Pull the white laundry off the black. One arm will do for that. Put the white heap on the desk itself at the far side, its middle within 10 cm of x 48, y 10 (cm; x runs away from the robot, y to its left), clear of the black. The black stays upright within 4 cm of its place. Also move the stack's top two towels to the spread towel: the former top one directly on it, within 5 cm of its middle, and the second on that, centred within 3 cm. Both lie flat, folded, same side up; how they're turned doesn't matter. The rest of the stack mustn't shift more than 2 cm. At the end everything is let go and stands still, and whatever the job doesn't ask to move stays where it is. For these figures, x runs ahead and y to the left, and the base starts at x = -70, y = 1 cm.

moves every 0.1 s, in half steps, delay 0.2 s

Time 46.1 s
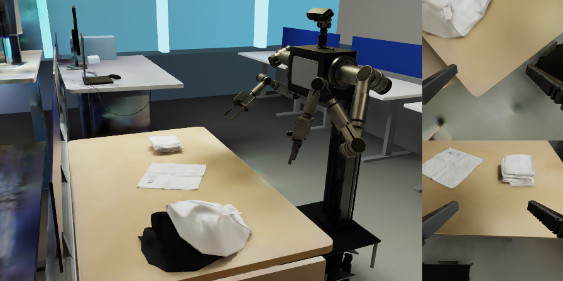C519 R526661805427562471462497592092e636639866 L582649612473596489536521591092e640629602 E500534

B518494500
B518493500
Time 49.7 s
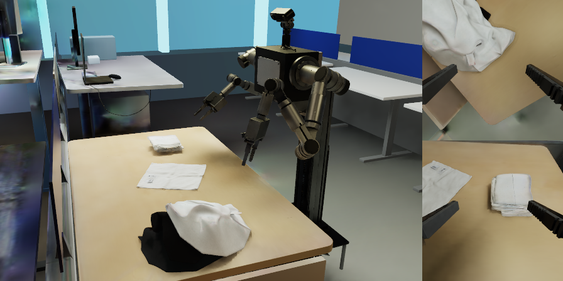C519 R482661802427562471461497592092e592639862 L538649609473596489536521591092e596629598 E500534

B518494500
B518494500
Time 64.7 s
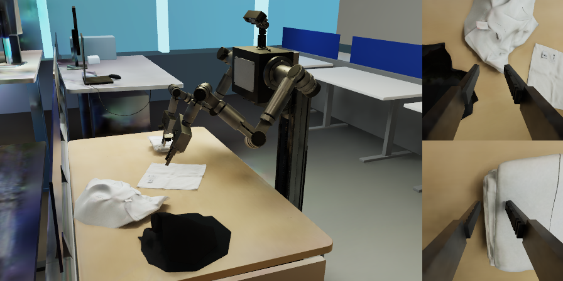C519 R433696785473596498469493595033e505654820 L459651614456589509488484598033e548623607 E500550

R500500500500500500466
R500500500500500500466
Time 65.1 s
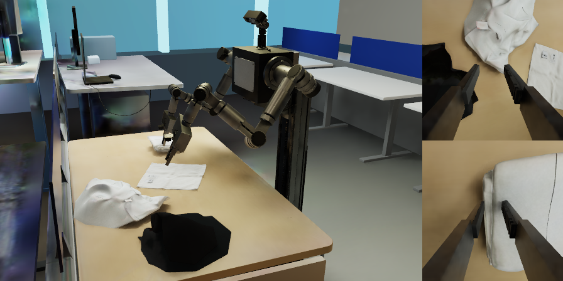C519 R433696785473596498469493595017e505654820 L459651614456589509488484598033e548623607 E500550

R500500500500500500492
R500500500500500500492
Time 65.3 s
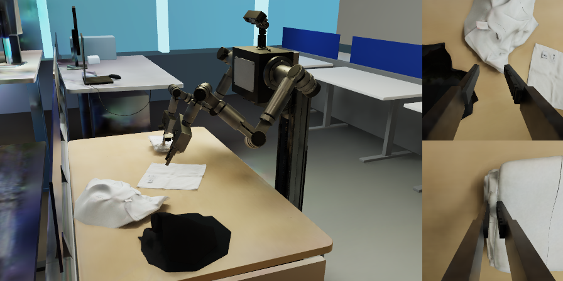C519 R433696785473596498469493595009e505654820 L459651614456589509488484598033e548623607 E500550

R500498500500500500492
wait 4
R500490500
R500480500498498499492
R500458500494498498492
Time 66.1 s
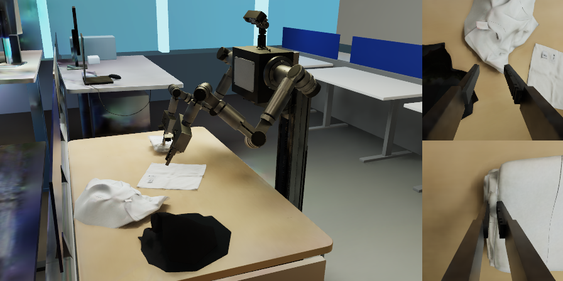C519 R433696785473596498469493595009e505654820 L459651614456589509488484598033e548623607 E500550

R500438500492498499492
R502424490491498501492
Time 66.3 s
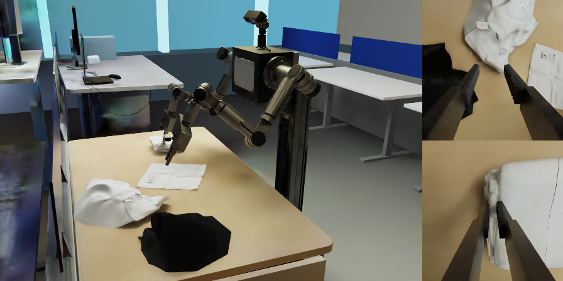C519 R434693785474597497468495595009e503653820 L459651614456589509488484598033e548623607 E500550

R506420481492496499492
R513426451492496499492
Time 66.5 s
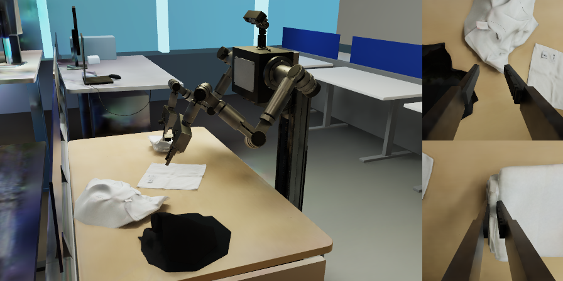C519 R434687784474596494468497595009e501652819 L459651614456589509488484598033e548623607 E500550

R521432427493498501492
R527454405493498501492
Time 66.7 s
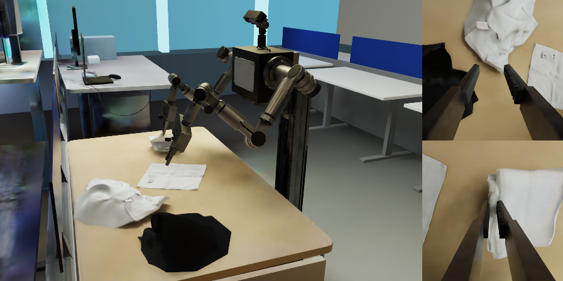C519 R435677780475596490467501594009e496650815 L459651614456589509488484598033e547623607 E500550

R527476396494498500492
R525494389
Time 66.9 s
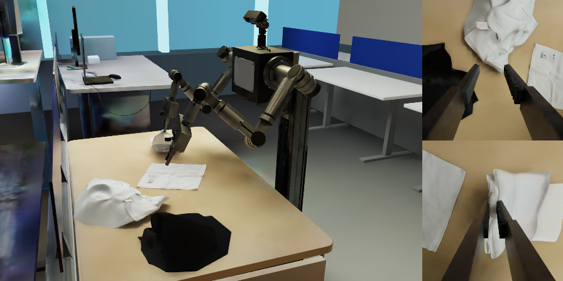C519 R437671770474596487466503594009e495648808 L458651614456589509488484598033e547623607 E500550

R525504385496500499492
R524508382
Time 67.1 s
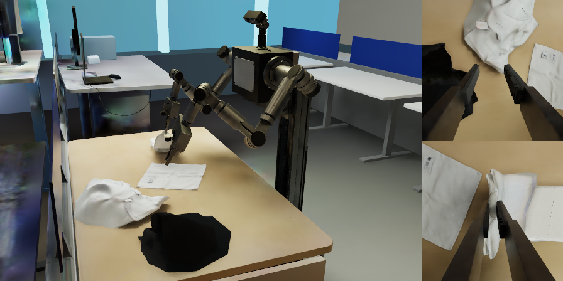C519 R440671762475596486466505594009e495647803 L458651614456589509488484598033e547623607 E500550

R524508382496498500492
R525510385
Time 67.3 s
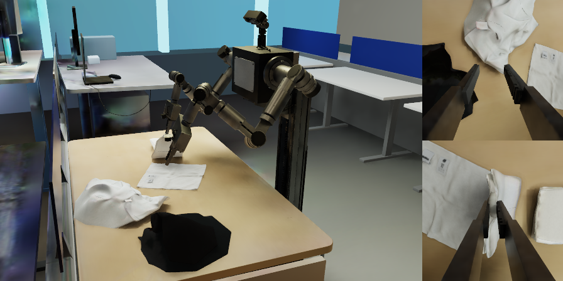C519 R442672750476596485466506594009e497646795 L458651614456589509488484598033e547623607 E500550

R526512388496498499492
R526518392
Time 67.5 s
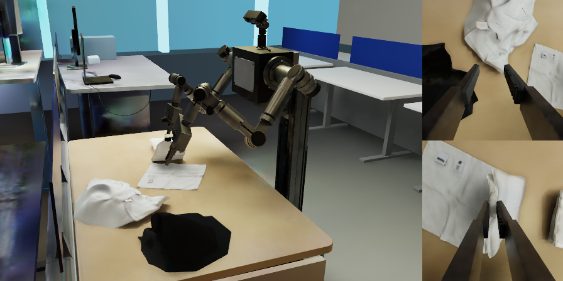C519 R446674735476596484466507594009e500643787 L458651614456589509488484598033e547623607 E500550

R528526399496498499492
R530538409494496498492
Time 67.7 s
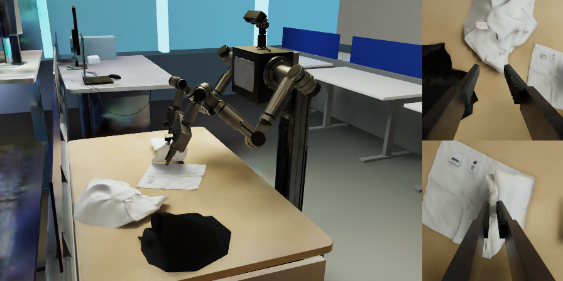C519 R448676723477596483465509593009e502641781 L458651614456589509488484598033e547623607 E500550

R529544417492498499492
R525546426
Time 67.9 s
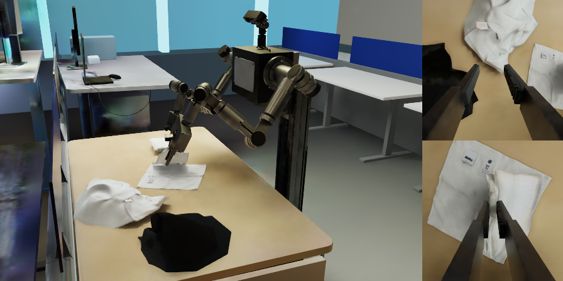C519 R451679714477595480464511593009e505640778 L458651614456589509488484598033e547623607 E500550

R523546436496498499492
R520544445
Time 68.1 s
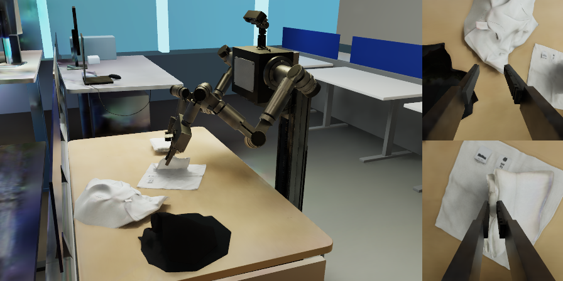C519 R453683707477595478465513593009e507639776 L458651614456589509488484598033e547623607 E500550

R518544451
R515542458
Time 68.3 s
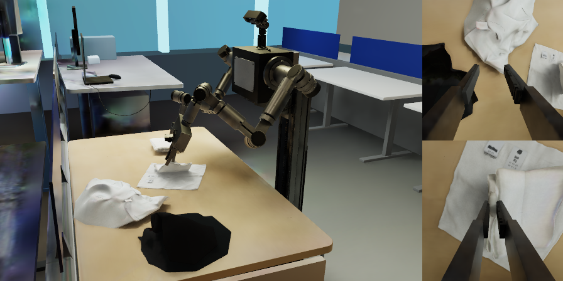C519 R455689701478595477464514592009e508638774 L458651614456589509488484598033e547623607 E500550

R512540466
R510538474
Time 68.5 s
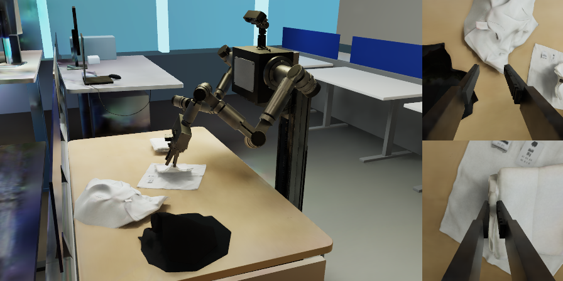C519 R457695695478595477464514592009e509637772 L458651614456589509488484598033e547623607 E500550

R510538476
R507530481
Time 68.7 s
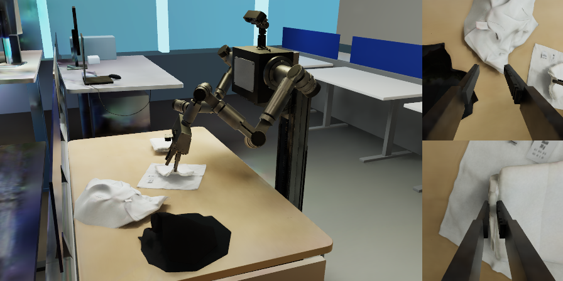C519 R458698693478595477464514592009e510636771 L458651614456589509488484598033e547623607 E500550

R503520486
R500508494
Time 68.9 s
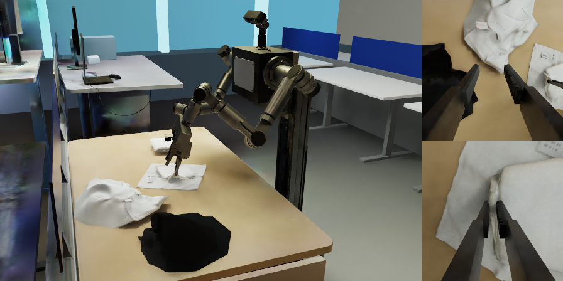C519 R460703691479595477464514592009e510635770 L458651614456589509488484598033e547623607 E500550

hold
hold
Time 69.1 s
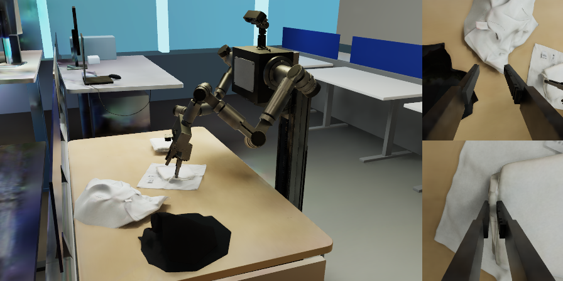C519 R460704690478595477464514592009e510635769 L458651614456589509488484598033e547623607 E500550

hold
R500498500500500500524
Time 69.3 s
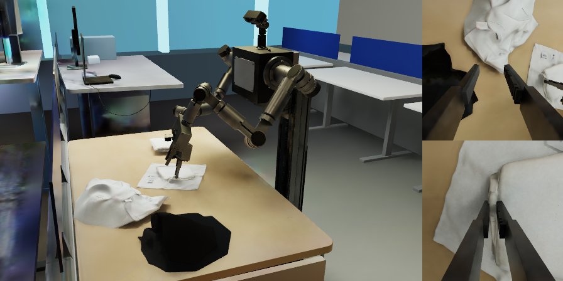C519 R460704690478595477464514592009e510635769 L458651614456589509488484598033e547623607 E500550

R500496500500500500525
R498466506500500500518
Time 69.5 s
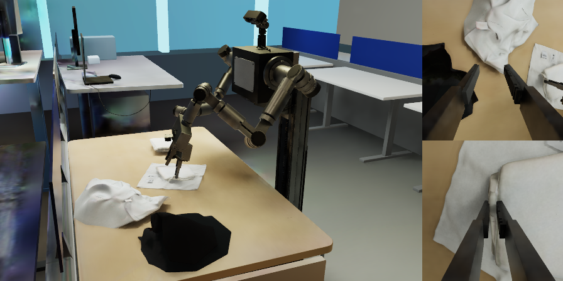C519 R460704690478595477464514592015e510635769 L458651614456589509488484598033e547623607 E500550

R496438511500500500505
R491434538
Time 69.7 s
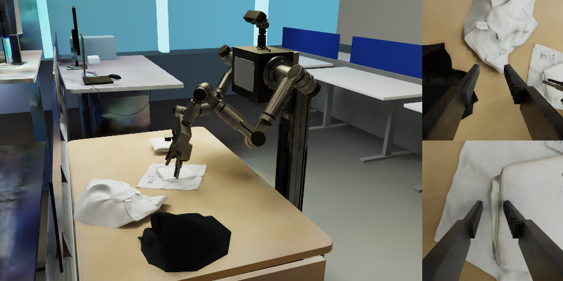C519 R459701690478595477464514592033e510635769 L458651614456589509488484598033e547623607 E500550

R486440561
R482456588
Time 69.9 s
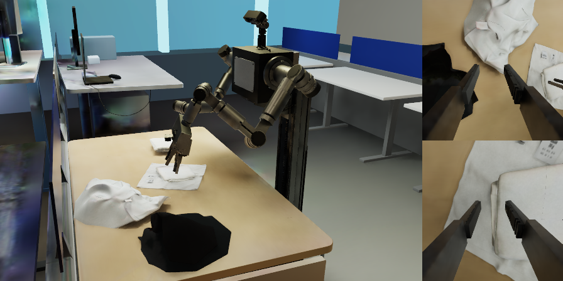C519 R458692692477594476463515592033e510636770 L458651614456589509488484598033e547623607 E500550

R480470604
R478482614504502500500
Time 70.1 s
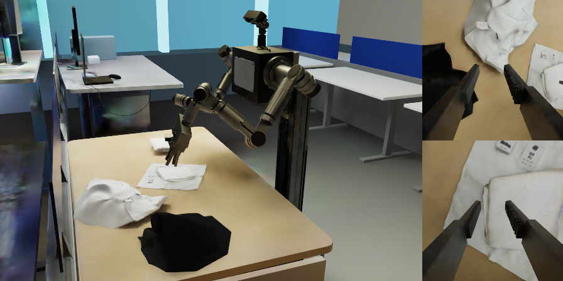C519 R456688701477594477463514592033e510639774 L459651614456589509488484598033e547623607 E500550

R478486614
R477492616506502500500
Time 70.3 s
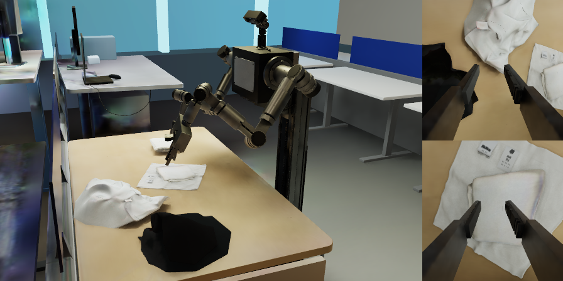C519 R454686710477595477464513592033e510642778 L459651614456589509488484598033e548623607 E500550

R476496618508502501500
R475500615510502502500
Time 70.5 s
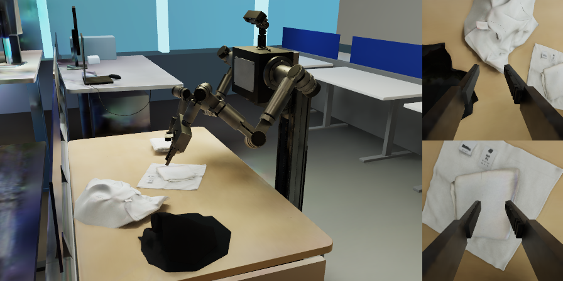C519 R451685725477595480464511593033e508646786 L459651614456589509488484598033e548623607 E500550

R475502615510504502500
R474502617510504502500
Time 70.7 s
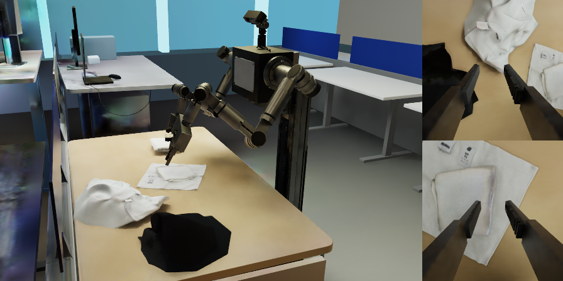C519 R448685737476596483465507593033e507648792 L459651614456589509488484598033e548623607 E500550

R476502618511502500500
R476502618511502500500
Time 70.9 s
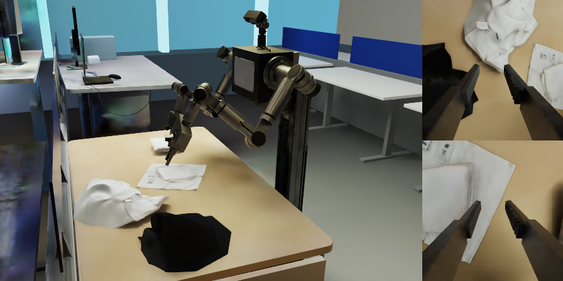C519 R446685746475596486466505594033e506650796 L459651614456589509488484598033e548623607 E500550

R474502617510504502500
R477502611510504502500
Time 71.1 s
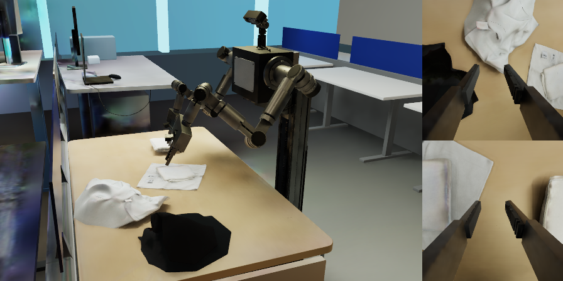C519 R443685761475596491466500594033e505652805 L459651614456589509488484598033e548623607 E500550

R478502608510502502500
R483500579506502500500
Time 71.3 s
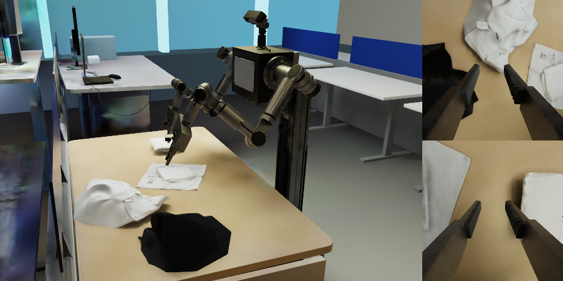C519 R441685773474596495468496595033e504652811 L459651613456589509488484598033e548623607 E500550

R491500550504502500500
R495500522
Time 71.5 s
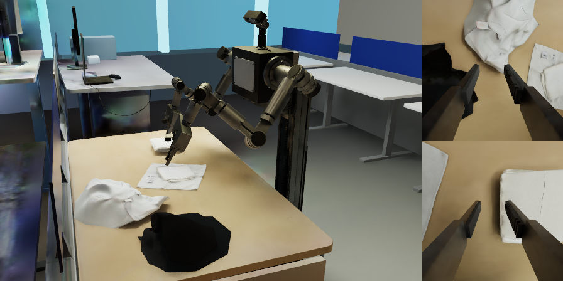C519 R439686781474596497469494595033e503653816 L459651614456589509488484598033e548623607 E500550

R500500506
hold
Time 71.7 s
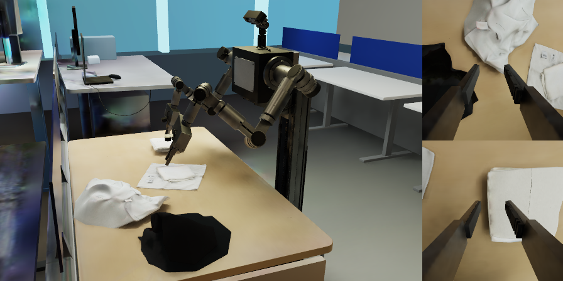C519 R438686785474596498469493595033e503653818 L458651614456589509488484598033e547623607 E500550

hold
R498510499
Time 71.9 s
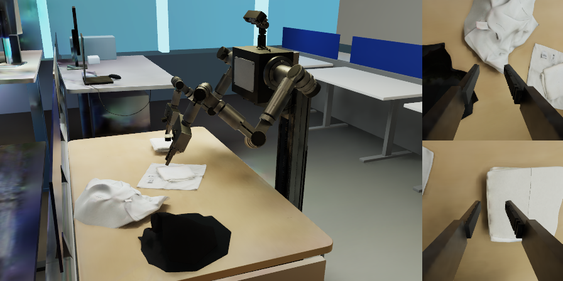C519 R438686785474596498469493595033e503653818 L458651614456589509488484598033e547623607 E500550

R494522498
R489542496499498502500
R486556492
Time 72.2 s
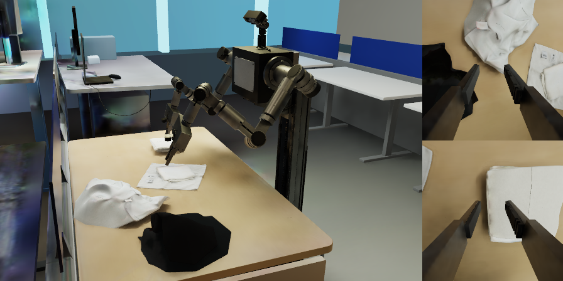C519 R438687785474597499469493595033e504653819 L458651614456589509488484598033e547623607 E500550

R493546495
R496530499
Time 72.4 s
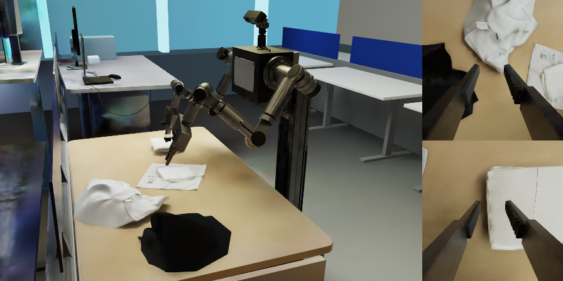C519 R436694785473596498468493595033e506654820 L458651614456589509488484598033e547623607 E500550

R498520499
R500516500
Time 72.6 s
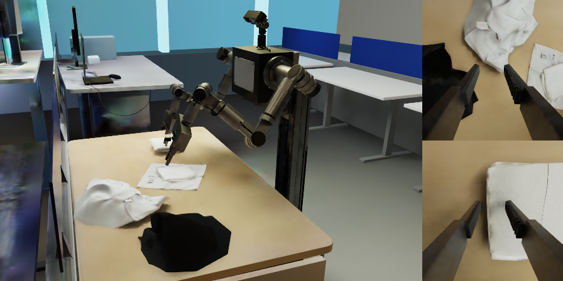C519 R435697784473596498468493594033e507654820 L458651614456589509488484598033e547623607 E500550

R500508500
hold
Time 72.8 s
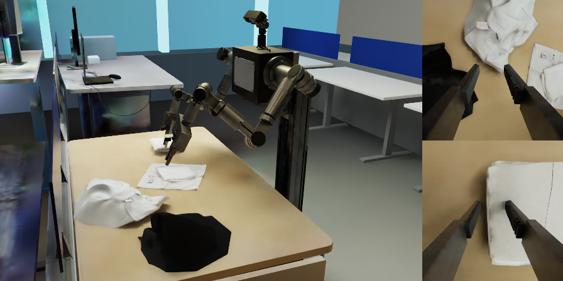C519 R435699784473596498468493594033e508654821 L458651614456589509488484598033e547623607 E500550

hold
hold
